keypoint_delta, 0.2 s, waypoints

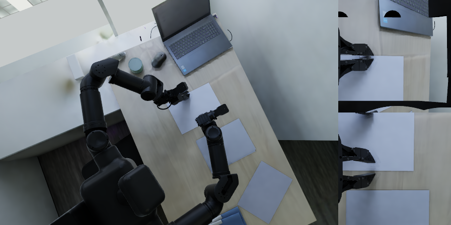R 206 1341 94, 8 100 4, 46 0 -89, 33. L 105 1352 263, 51 82 26, 46 0 -89, 9. Camera 1375, 0 99 11, 100 0 0

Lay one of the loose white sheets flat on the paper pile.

R506507501504499497500499504 L500501501496499507504499492
